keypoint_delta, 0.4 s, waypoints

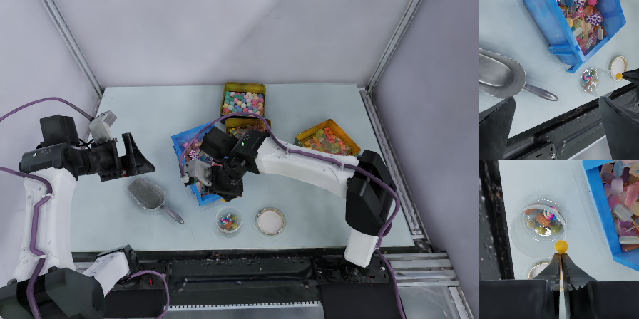R -34 723 325, -40 91 -8, -6 6 100, 1. L -262 635 367, 48 67 56, 85 -50 -13, 84. Camera 859, 0 85 53, 100 -1 0

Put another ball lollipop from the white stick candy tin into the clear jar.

R500504472504505520505502511 L500500500504497499496502501
